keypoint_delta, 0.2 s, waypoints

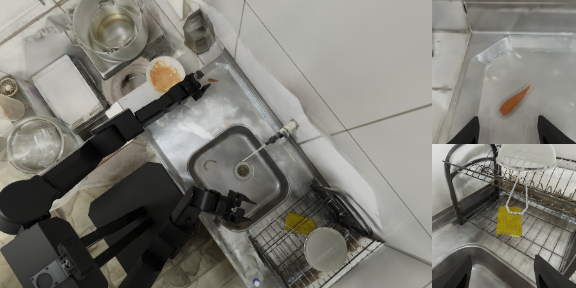R 123 933 -145, 91 31 -27, -28 0 -96, 54. L -53 1128 397, 63 55 55, 65 1 -76, 50. Camera 1287, 0 99 10, 100 0 0

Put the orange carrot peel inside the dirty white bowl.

R500501500501499503498498495 L507506503503500497497501503
